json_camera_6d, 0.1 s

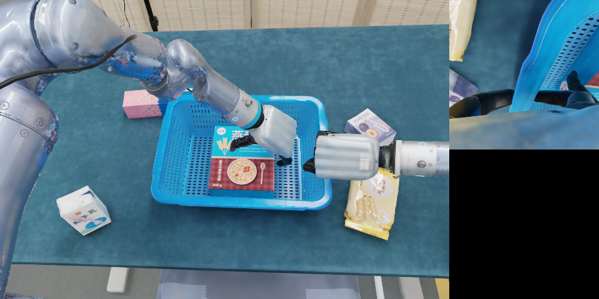R 198 16 708, -3 9 100, -99 13 -4, 17, tips -4 100 108, -21 118 137, -24 80 87, -36 83 68, -53 81 63. L 68 11 758, -35 50 79, 93 29 23, 99, tips 5 67 138, 17 156 141, 23 75 89, 35 81 71, 51 82 61. Camera 712, -7 -54 -84
{"right": {"position": [0.198, 0.016, 0.708], "rotation": [0.131, 0.987, -0.087, -0.991, 0.128, -0.039], "gripper": 0.017, "thumb": [-0.004, 0.100, 0.108], "index": [-0.021, 0.118, 0.137], "middle": [-0.024, 0.080, 0.087], "ring": [-0.036, 0.083, 0.068], "little": [-0.053, 0.081, 0.063]}, "left": {"position": [0.068, 0.011, 0.758], "rotation": [0.116, -0.816, 0.566, 0.928, 0.292, 0.231], "gripper": 0.099, "thumb": [0.005, 0.067, 0.138], "index": [0.017, 0.156, 0.141], "middle": [0.023, 0.075, 0.089], "ring": [0.035, 0.081, 0.071], "little": [0.051, 0.082, 0.061]}}

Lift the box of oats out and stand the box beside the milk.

{"right": {"position": [0.198, 0.016, 0.708], "rotation": [0.132, 0.987, -0.087, -0.991, 0.129, -0.039], "gripper": 0.001, "thumb": [-0.004, 0.100, 0.108], "index": [-0.021, 0.118, 0.137], "middle": [-0.024, 0.080, 0.087], "ring": [-0.036, 0.083, 0.068], "little": [-0.053, 0.081, 0.063]}, "left": {"position": [0.068, 0.015, 0.768], "rotation": [0.111, -0.817, 0.566, 0.930, 0.286, 0.231], "gripper": 0.105, "thumb": [0.005, 0.067, 0.138], "index": [0.017, 0.156, 0.141], "middle": [0.023, 0.075, 0.089], "ring": [0.035, 0.081, 0.071], "little": [0.051, 0.082, 0.061]}}
